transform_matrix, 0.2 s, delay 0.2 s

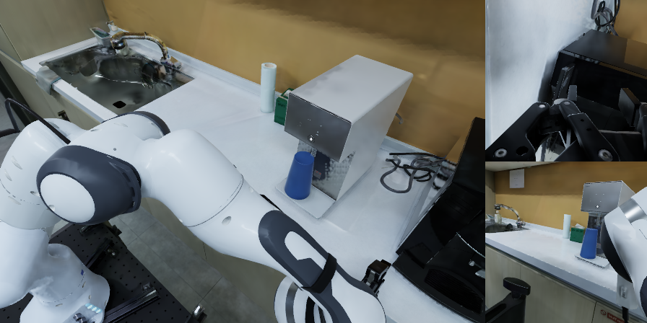R 493 -592 100, 95 -15 -28, 30 18 94, 44. Camera 69 -517 751, 54 45 -71, 64 -77 0
matrix: 0.087 0.302 0.949 0.493 0.973 0.178 -0.146 -0.592 -0.213 0.936 -0.279 0.100; gripper: 0.044

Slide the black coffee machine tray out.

matrix: 0.199 0.414 0.888 0.496 0.980 -0.088 -0.178 -0.677 0.004 0.906 -0.424 0.066; gripper: 0.045
